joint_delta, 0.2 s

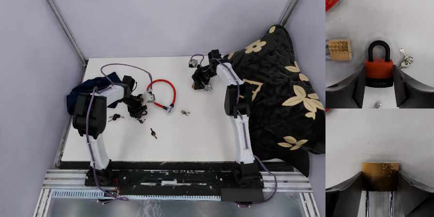R joints 8 152 134 -51 -37 -51, 548 -147 21, 20 63 -75, 92 -38 -8, 57. L joints -12 113 72 -40 26 61, 351 183 20, 4 -46 -89, -97 -24 8, 42. Camera -163 2 965, 50 5 -87, 2 -100 -4

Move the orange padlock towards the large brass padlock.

R494479569354456371459 L462403498534431301458
